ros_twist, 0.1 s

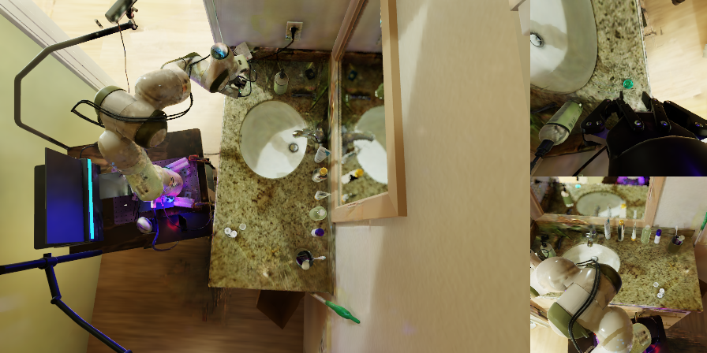R 417 412 93, 8 14 -99, -85 52 1, 47. Camera 452 -299 1311, 3 19 -98, 99 -16 0

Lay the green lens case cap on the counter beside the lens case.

twist: {linear: {x: 0.007, y: 0.011, z: -0.103}, angular: {x: 0.00, y: 0.00, z: 0.00}}
gripper: {position: 0.047}
